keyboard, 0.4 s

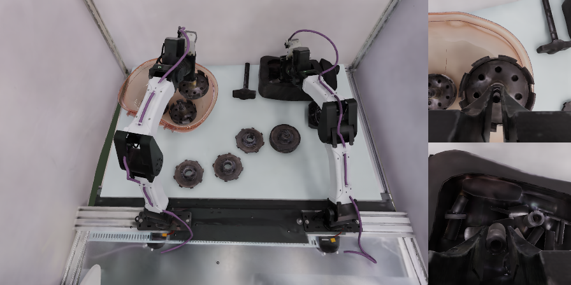R 273 859 813, -14 51 85, 99 0 16, 26. L -127 684 662, 19 58 79, 97 1 -24, 9. Camera 950, -5 88 46, 100 6 0

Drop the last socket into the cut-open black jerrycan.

R> r28 z15 L> a42 w41 q8 x9
